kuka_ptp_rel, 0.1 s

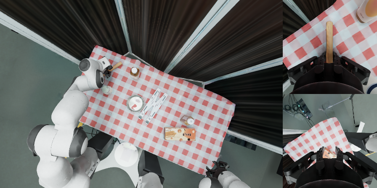R joints -13 -22 -24 -149 -11 129 47, 328 -493 244, 0 0 -100, -86 50 0, 42. L joints 6 39 5 -108 -25 153 21, 652 358 27, 17 -12 -98, -58 -82 0, 23. Camera 531 37 1143, 4 2 -100, 37 -93 0

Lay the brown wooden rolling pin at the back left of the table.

R: GRIP(41.6)
L: PTP_REL {A1 0.03, A2 0.00, A3 -0.02, A4 0.00, A5 -0.05, A6 0.00, A7 0.07}
L: GRIP(4.5)
